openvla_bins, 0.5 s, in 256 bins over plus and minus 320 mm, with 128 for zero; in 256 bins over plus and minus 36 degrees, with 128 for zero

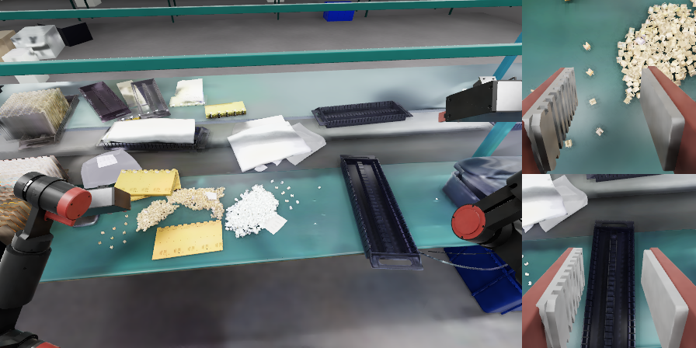R 387 -115 499, -1 -5 100, 100 0 1, 29. L -413 101 709, -7 27 96, 99 -13 11, 32. Base. Head 0 45. Camera 685, 0 -71 -70

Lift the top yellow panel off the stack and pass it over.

128 128 128 128 128 128 103 128 128 128 128 128 128 116 138 129 127 128 128
